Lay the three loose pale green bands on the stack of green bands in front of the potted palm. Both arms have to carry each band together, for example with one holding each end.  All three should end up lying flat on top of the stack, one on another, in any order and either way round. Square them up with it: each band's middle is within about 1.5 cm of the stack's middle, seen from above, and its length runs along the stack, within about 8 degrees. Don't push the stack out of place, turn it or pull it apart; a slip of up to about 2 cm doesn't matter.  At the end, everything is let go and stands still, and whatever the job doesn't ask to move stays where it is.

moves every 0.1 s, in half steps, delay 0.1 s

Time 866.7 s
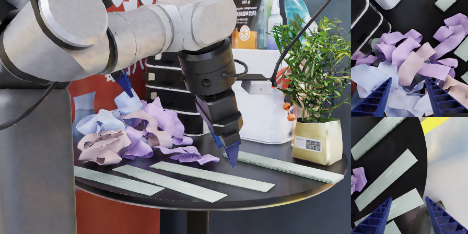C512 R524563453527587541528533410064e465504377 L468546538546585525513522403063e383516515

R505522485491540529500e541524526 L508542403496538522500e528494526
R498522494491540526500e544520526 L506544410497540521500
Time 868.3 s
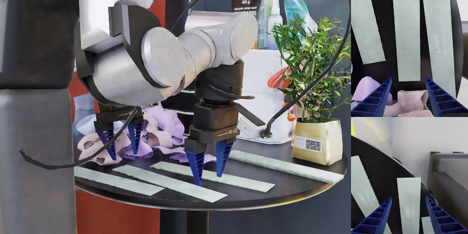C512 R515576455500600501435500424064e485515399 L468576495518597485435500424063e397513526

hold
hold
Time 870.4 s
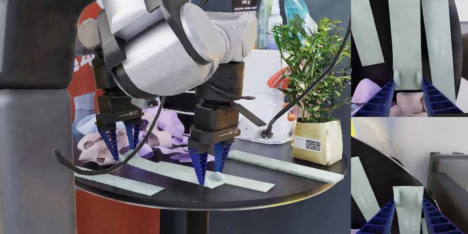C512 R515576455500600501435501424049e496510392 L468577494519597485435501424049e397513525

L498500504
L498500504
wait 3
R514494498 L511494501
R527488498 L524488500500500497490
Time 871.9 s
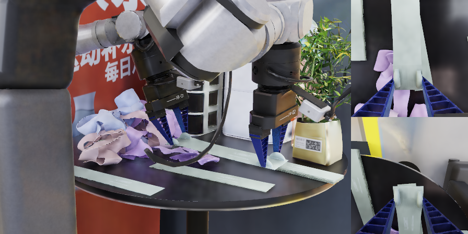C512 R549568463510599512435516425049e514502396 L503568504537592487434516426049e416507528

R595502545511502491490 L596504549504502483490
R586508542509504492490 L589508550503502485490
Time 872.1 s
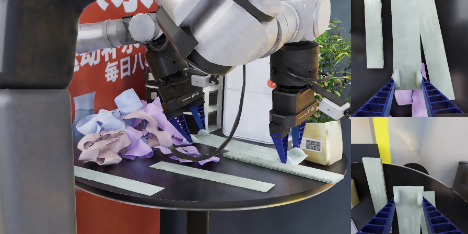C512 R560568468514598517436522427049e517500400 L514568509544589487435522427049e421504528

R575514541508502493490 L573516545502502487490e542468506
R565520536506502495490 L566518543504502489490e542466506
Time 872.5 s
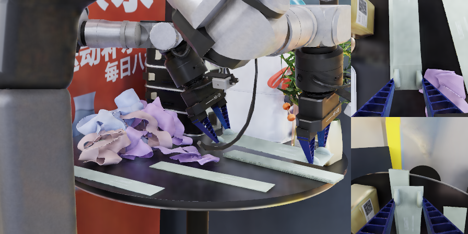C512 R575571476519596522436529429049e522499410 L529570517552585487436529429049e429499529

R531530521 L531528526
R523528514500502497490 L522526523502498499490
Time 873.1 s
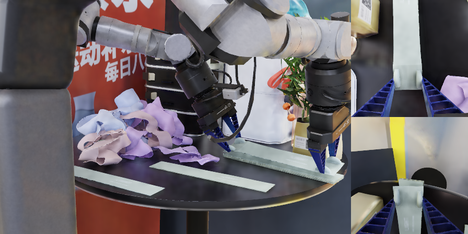C512 R581577481521595523436531430049e524498418 L536577522554583487436530429049e437494525

L498504504
L498502504
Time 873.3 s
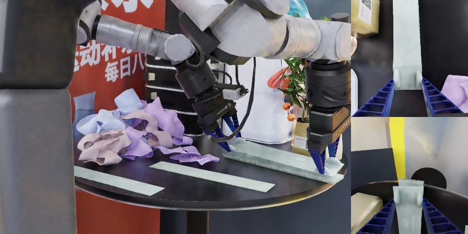C512 R581578481521595523436531430049e524498418 L536577522554583487436531429049e437494526

L498502504
L498504504
L498502504
L498502501
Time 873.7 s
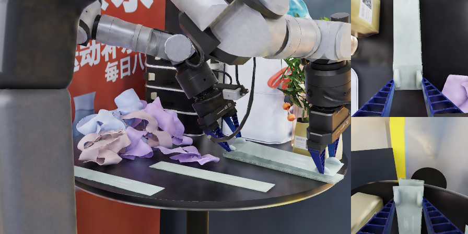C512 R581578481521595523436531430049e524498418 L536577522554583487436531429049e437494526

hold
hold
R500502497500500500514 L498502501500500500514
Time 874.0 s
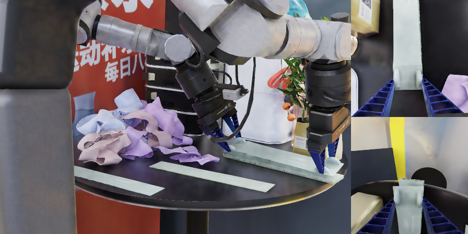C512 R581578481521595523436531430049e523498418 L536577522554583488436531429049e437494526

R500500497500500500514 L498500501500500500514
R499494498501500502510 L497494500500500500511
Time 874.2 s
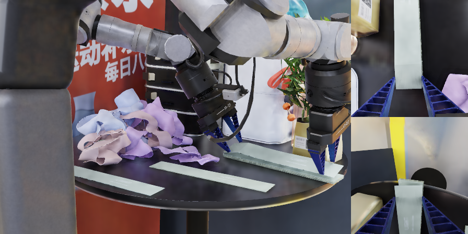C512 R582578481521595523436531430055e523498418 L535577523554584488436531429056e437494526

R495486504 L501484492
R491478502498498501500 L490480488498500501500e488490529
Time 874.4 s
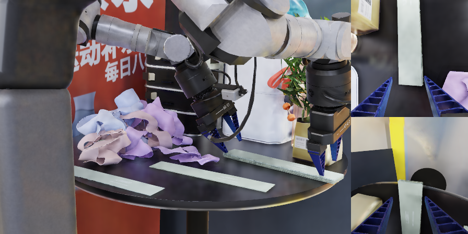C512 R582577480521595523436531430061e524498417 L535577523553584488436531429062e437494527

R486474502495496504500 L479478481497498505500e482488534
R466468498494494505500 L458470467497496508500
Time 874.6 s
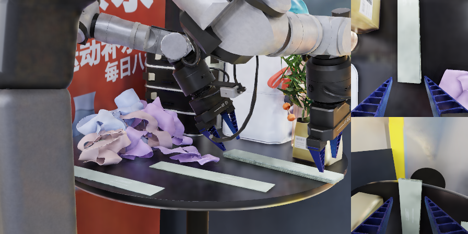C512 R581575479520596521436529429061e524498417 L533575523552585488437529428062e435493530

R449464494491492508500 L442462455494492511500
R422478486488490510500 L416466440492490518500
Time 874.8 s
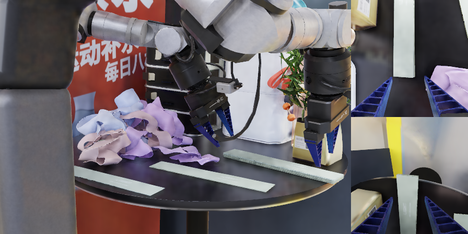C512 R577571478518597519437526427061e524497415 L527572521549587489438525425062e432493533

R405490479486488512500 L401468432491488521500
R397508476485486513500 L395482427491488521500
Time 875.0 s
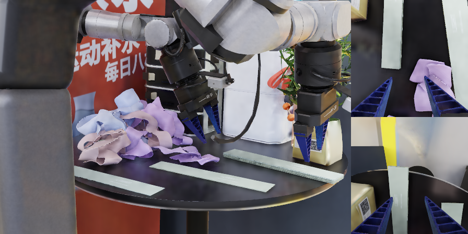C512 R569569476514598514438520424061e524498413 L518569516542590490441519421062e427493537

R402516479486488512500 L393494429491488521500
R413520482489490512500 L405508437493488519500
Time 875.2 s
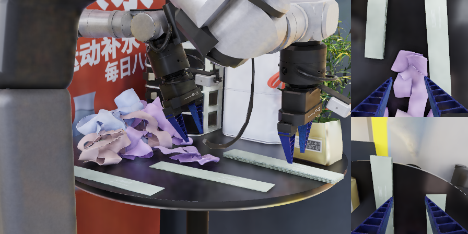C512 R560570473509599509440513421061e522499411 L506568509535593490444512418062e423495538

R423522485491490511500 L417516447494490518500
R440520489492492509500 L436524460495492515500
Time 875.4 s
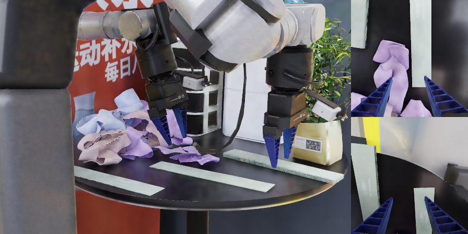C512 R552573471505600505442507419061e520501410 L497570504529595489448506415062e420497538

R447520491494492508500 L453530470496492511500
R464514495495496507500 L470526478497494508500
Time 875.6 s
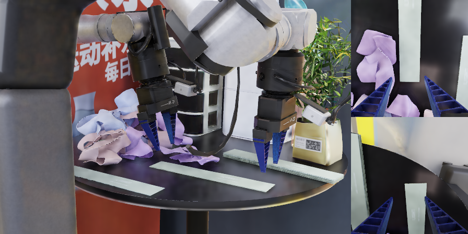C512 R547575470502600503444503417061e519502409 L491573501524596489451503413062e419499537

R470512496497496505500e506494498 L481522482497496505500
R484506500e510490496 L495510491
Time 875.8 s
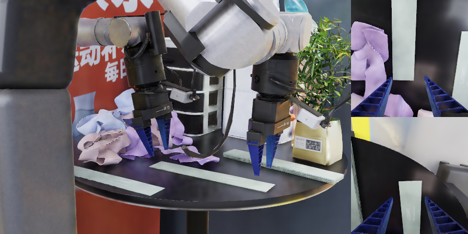C512 R543576469500600501445501416061e518502409 L488575500522597489452501412062e418500536

R494500502 L501502492
R495498507 L503498492
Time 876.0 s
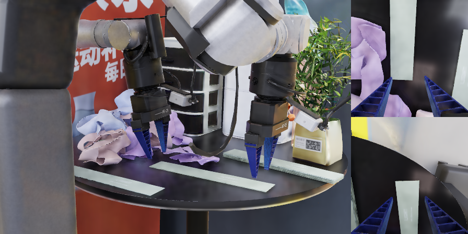C512 R543577468500600500446500416061e519501408 L487576499521597490453501412062e418500536

R495498507 L503498492
R495498507 L503496492
R497500505 L503496492
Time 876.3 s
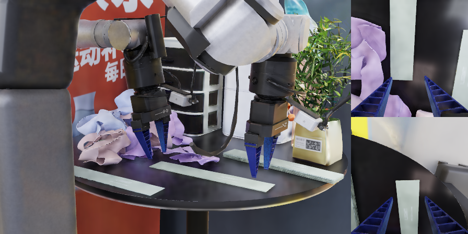C512 R542577468500600500446500416061e519501408 L487576499521597490453501412062e418500536

R497500503 L503498495
L502498496
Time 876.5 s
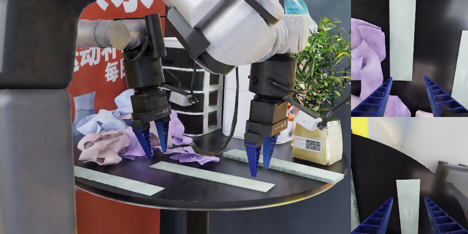C512 R542576469500600500446500416061e519501408 L487576499521597489453500412062e418500536

hold
hold
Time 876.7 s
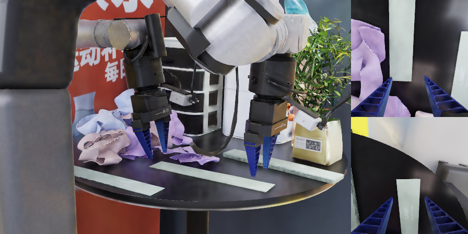C512 R542576469500600501446500416061e519501408 L487576499521597489453500412062e418500536

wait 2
R500516500
R502530499
R502532496
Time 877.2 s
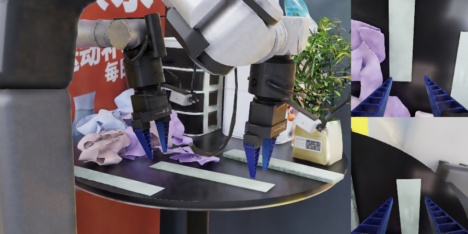C512 R542578469499600501446501416061e519501409 L487576498521597489453500412062e418500536

R502528496
R500522497
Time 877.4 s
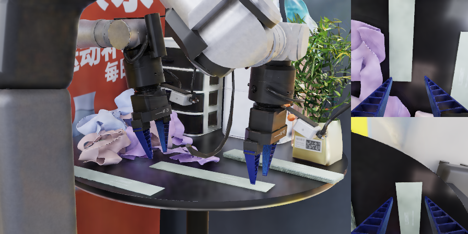C512 R542581469500600501446501416061e518502409 L487576498521597489453500412062e418500536

R502518496
R503510497499500498475
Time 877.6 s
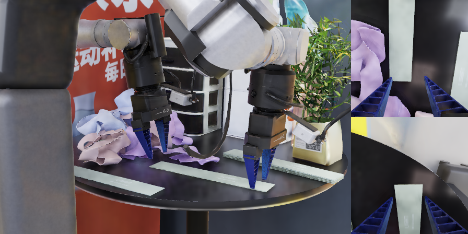C512 R542583469499600501446500416061e518502410 L487576498521597489453500412062e418500536

R503506497499500498475
R502502496499500498484
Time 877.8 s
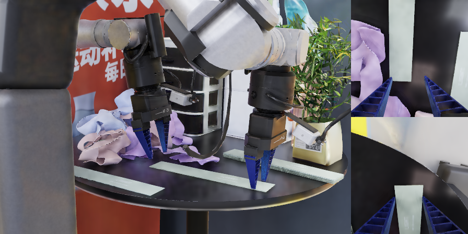C512 R542583469499600501446500416050e518503410 L487576498521597489453500412062e418500536

R502502496499500498487
R502494496499496498487
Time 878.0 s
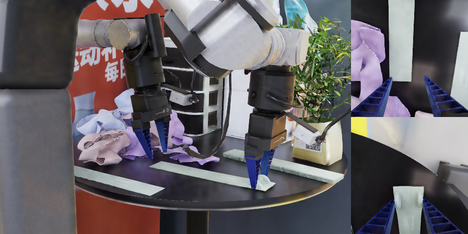C512 R542583469500600501446500416049e518502410 L487576498521597489453500412062e418500536

R502486496500494500487
R503488497500490500490
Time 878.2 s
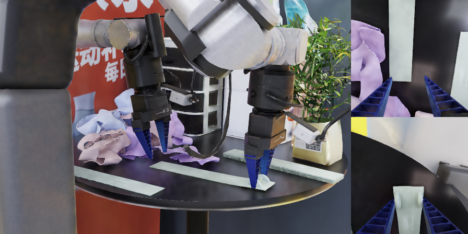C512 R542583469500600500448500415049e518502410 L487576498521597489453500412062e418500536

R504496499500486500490
R503500500500488500490
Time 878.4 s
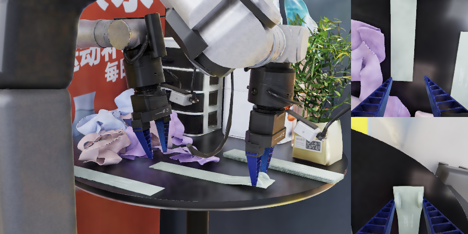C512 R542582469499600501452500413049e519502409 L487576498521597489453500412062e418500536

R503500497499492498490
Re510490499
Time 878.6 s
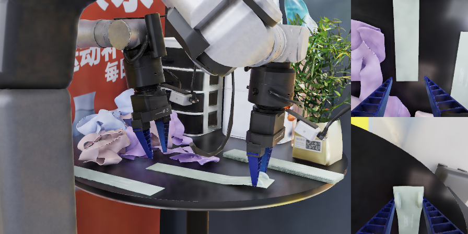C512 R542582469499600501455500411049e519501410 L487576498521597489453500412062e418500536

Re509492498
hold
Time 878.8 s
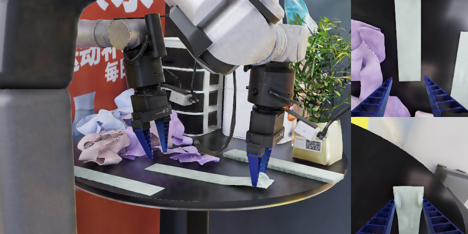C512 R542582469500600500456500410049e520501409 L487576498521597489453500412062e418500536

hold
hold
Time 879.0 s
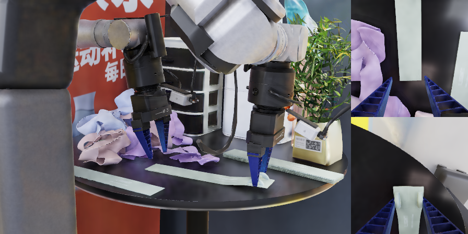C512 R542582469500600500456500410049e520501409 L487576498521597489453500412062e418500536

L499516496
L498530491
L496534493
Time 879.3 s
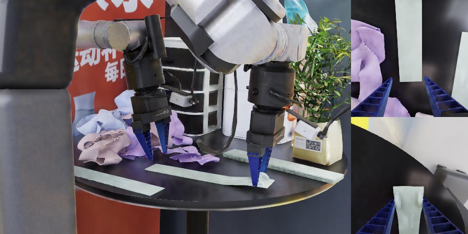C512 R542582469500600500456500410049e520501409 L487578498522597489453500412062e418501535

L499528496
L500520500
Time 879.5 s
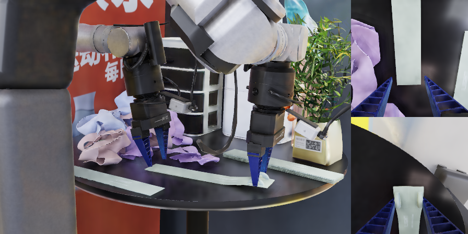C512 R542582469500600500456500410049e520501409 L487581498521597489453500412062e418502534

L502516499
L502510499500502500475
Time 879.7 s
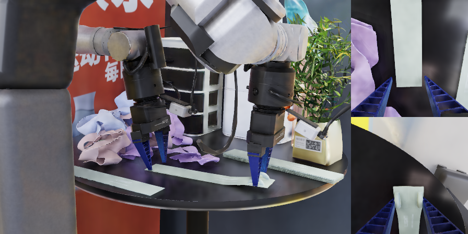C512 R542582469500600500456500410049e520501409 L487583498521597489453500412062e417502533

L500506497500502500474
L496504498501500502484
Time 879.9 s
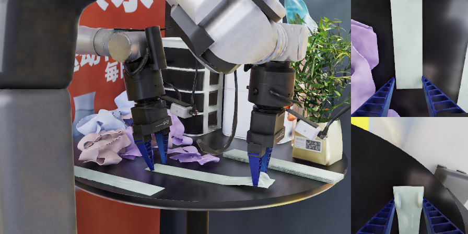C512 R542582469500600500456500410049e520500409 L488583498522597489453500412051e418503533

L496504498501500502488
R498498501 L496494498501500502488
